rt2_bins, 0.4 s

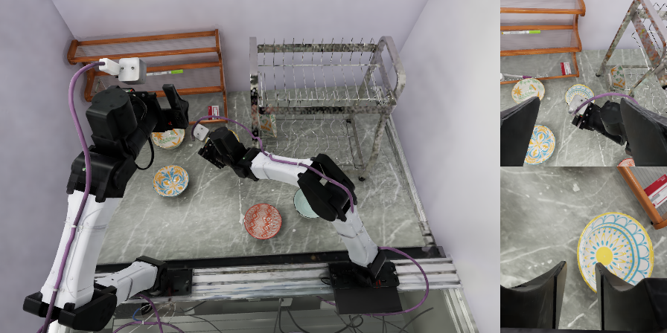R 415 137 90, 63 56 -53, 77 -55 32, 34. L 319 209 448, 96 -21 -19, -18 -97 17, 90. Camera -162 33 973, 50 -2 -86, -4 -100 -1

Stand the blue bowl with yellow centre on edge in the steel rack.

0 146 141 101 129 125 130 160 128 128 128 128 128 128 1
